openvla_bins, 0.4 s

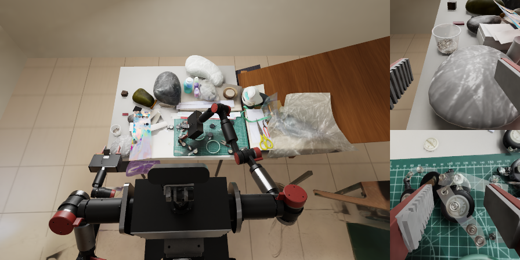R -66 25 1348, -58 47 67, -4 -83 55, 42. L -458 101 1250, -1 -61 79, 100 0 2, 70. Camera 1236, 2 -48 -88

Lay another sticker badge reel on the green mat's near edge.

127 132 136 127 128 127 82 128 128 128 128 128 128 255
